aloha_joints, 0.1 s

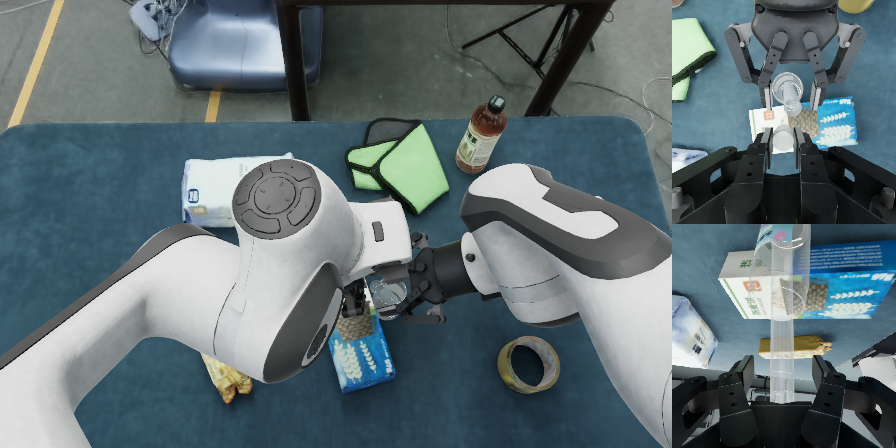R joints 23 -9 -27 -156 58 123 -12, 361 -123 167, -3 77 -64, -99 -11 -8, 52. L joints -14 -16 -26 -144 -20 141 13, 360 -78 250, 10 -21 -97, -99 -11 -8, 18. Camera 167 -51 885, 40 0 -92, -4 -100 -1
[-0.250, -0.272, -0.461, -2.518, -0.348, 2.462, 0.221, 0.22, 0.394, -0.160, -0.471, -2.720, 1.014, 2.140, -0.204, 0.61]

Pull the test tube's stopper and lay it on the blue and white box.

[-0.181, -0.107, -0.481, -2.471, -0.188, 2.492, 0.166, 0.00, 0.393, -0.141, -0.475, -2.709, 1.017, 2.132, -0.210, 1.00]
